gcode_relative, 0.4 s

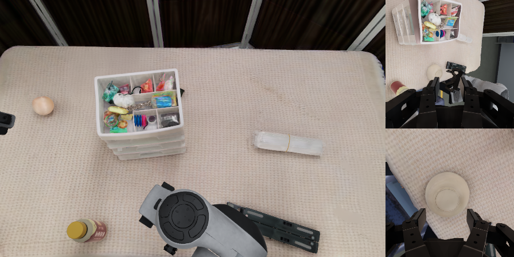R 174 -4 121, 0 1 -100, 87 -50 0, 61. L 309 293 434, 3 -72 -69, 2 -69 72, 34. Camera 147 -21 841, 36 1 -93, 2 -100 0

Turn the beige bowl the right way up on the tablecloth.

T1 G91 G1 X0.6 Y-0.3 Z0.2 A0.0 B-0.2 C-0.3 S61.0
T2 G91 G1 X-0.2 Y0.3 Z-0.1 A-0.1 B-0.1 C0.1 S33.5
